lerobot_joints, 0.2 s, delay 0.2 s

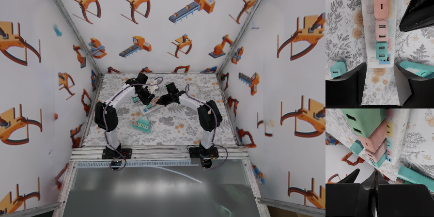R joints 33 108 76 -22 -18 97, 358 19 105, 31 55 -78, -77 -34 -54, 0. L joints -27 107 94 -55 13 31, 360 103 123, 20 -38 -90, -86 -52 3, 51. Camera -160 -4 943, 48 -2 -87, -2 -100 1
{"right_j1.pos": 32.6, "right_j2.pos": 107.8, "right_j3.pos": 75.7, "right_j4.pos": -21.9, "right_j5.pos": -18.2, "right_j6.pos": 97.4, "right_grip.pos": 0, "left_j1.pos": -26.5, "left_j2.pos": 107.4, "left_j3.pos": 93.6, "left_j4.pos": -55.0, "left_j5.pos": 13.3, "left_j6.pos": 31.2, "left_grip.pos": 53}

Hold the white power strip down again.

{"right_j1.pos": 32.6, "right_j2.pos": 107.8, "right_j3.pos": 75.7, "right_j4.pos": -21.9, "right_j5.pos": -18.2, "right_j6.pos": 97.4, "right_grip.pos": 0, "left_j1.pos": -28.1, "left_j2.pos": 106.8, "left_j3.pos": 90.1, "left_j4.pos": -50.1, "left_j5.pos": 12.2, "left_j6.pos": 28.9, "left_grip.pos": 52}
